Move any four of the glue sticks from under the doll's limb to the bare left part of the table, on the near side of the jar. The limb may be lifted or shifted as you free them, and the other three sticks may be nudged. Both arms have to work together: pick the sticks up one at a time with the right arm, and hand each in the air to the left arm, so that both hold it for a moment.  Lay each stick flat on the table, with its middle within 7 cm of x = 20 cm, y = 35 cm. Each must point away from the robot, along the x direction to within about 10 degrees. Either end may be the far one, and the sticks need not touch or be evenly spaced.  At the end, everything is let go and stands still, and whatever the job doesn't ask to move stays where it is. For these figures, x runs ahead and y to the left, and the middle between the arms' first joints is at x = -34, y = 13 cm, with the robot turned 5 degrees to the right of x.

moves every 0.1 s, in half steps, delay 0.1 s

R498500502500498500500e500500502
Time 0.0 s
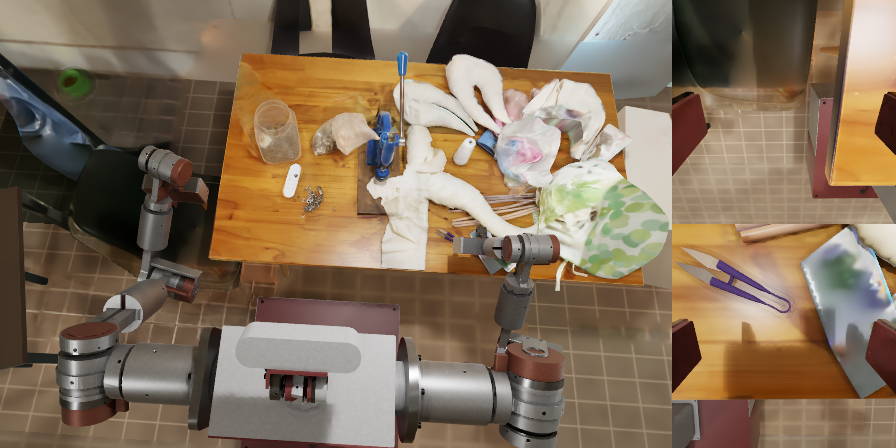C571 R594809338502596529600500494084e607795263 L384806369500600500600500492084e372783309

R498500508498492498500e502496508 L504504500
R491502513496482498500e503494516 L506504500
R483502519496472496500e505492524 L504502500
R479504525496464494500e506490530
R476502530496458494500e506488536
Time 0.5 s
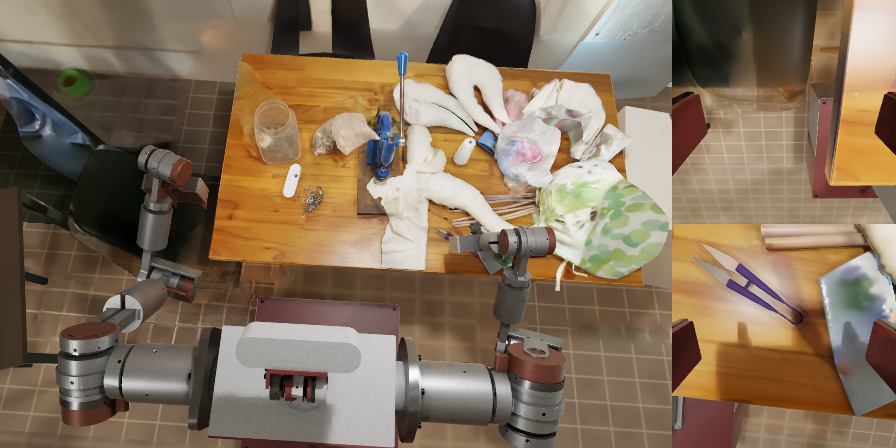C571 R590809341500596527599497512084e607794267 L384806369500600500600500492084e372783309

R474502530494452492500e507484542
R472502532494448492500e507482548
R472500534494444492500e507478550
R474500534491442491500e507476552
R478500531491442491500e507474552
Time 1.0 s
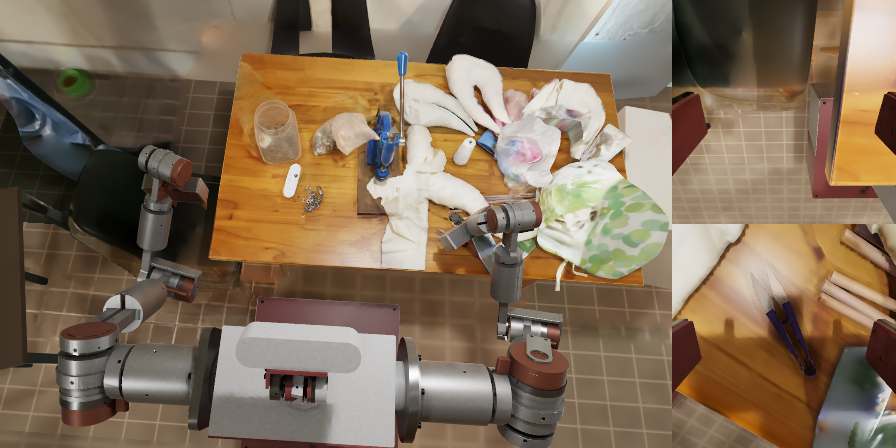C571 R581810349495598520579492561084e608789279 L384806369500600500600500492084e372783309

R482498531493442490500e509472550
R484496531494442492500e509470550
R490496529492446492500e509468548
R494496528492450492500e509468546
R498496526492452492500e509468542
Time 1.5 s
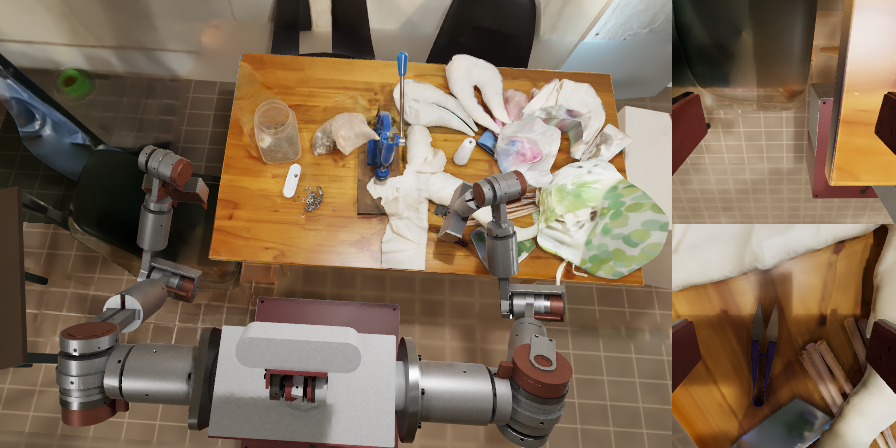C571 R576810356496599509532493594084e609782292 L384806369500600500600500492084e372783309

R501496522494458494500e508470536
R503494520494464494500e508472532
R505492518494470496500e506474530
R507494516496476496500e505480522
R507496512496484498500e505484516
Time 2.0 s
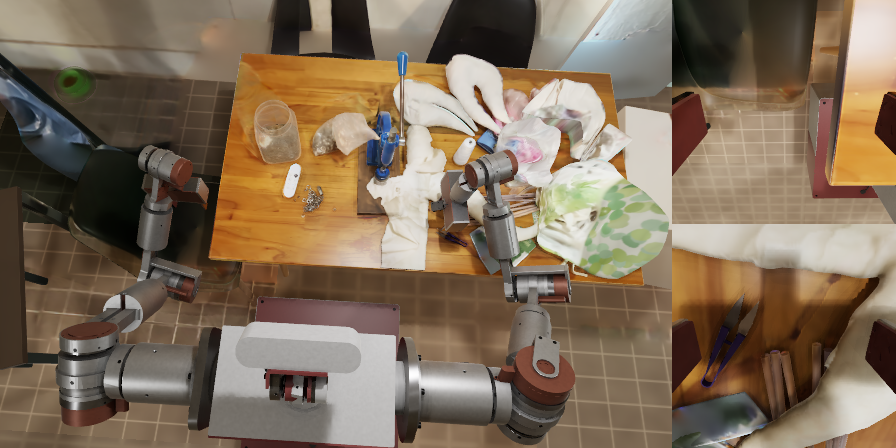C571 R575809362499600502494498600084e611775301 L384806369500600500600500492084e372783309

R504498506498492500500e503490510
R504498504e502496502
R504498502
R504500500
R506500500
